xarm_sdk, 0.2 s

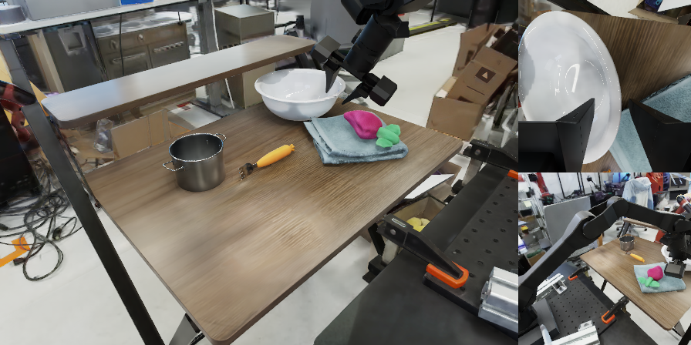R 591 -139 63, 49 0 -87, -84 -29 -47, 40. Camera 138 465 380, 63 -52 -58, -65 -76 -3
arm.set_servo_cartesian([590.9, -138.6, 62.9, -151.9, -8.3, -75.1])
arm.set_gripper_position(394)

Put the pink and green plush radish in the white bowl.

arm.set_servo_cartesian([562.7, -136.1, 92.0, -151.6, -11.5, -71.3])
arm.set_gripper_position(487)
